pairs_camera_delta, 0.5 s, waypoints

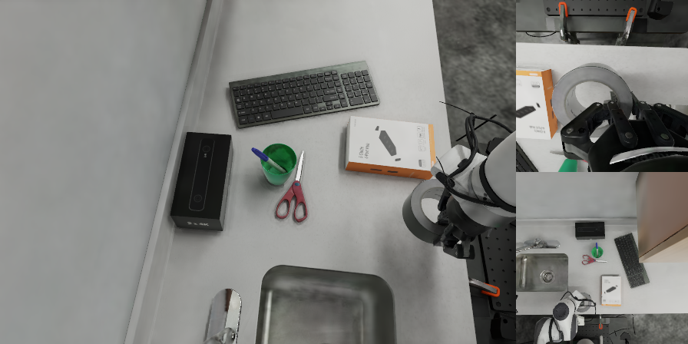R 343 118 731, 1 45 89, -8 89 -45, 22. Camera 809, -1 -45 -89

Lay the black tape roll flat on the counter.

position x=+11 y=+64 z=+20 rotation rx=-0.1 ry=+0.0 rz=+0.4 grip=-22
